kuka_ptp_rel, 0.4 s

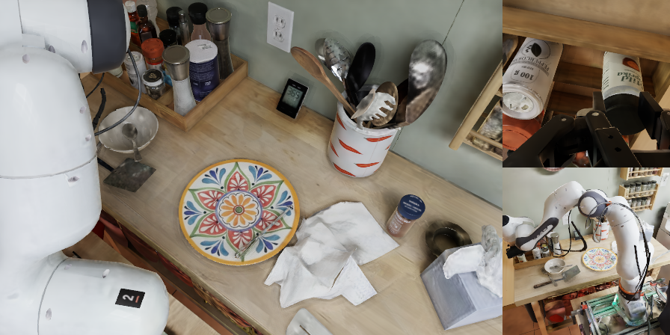R joints 32 31 28 -98 -48 129 75, 455 552 136, 41 -4 -91, -15 98 -11, 34. Camera 15 -271 821, 46 34 -82, 60 -80 1

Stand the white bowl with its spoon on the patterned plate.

PTP_REL {A1 2.56, A2 1.17, A3 0.19, A4 3.23, A5 4.95, A6 -11.91, A7 -2.11}
GRIP(34.0)
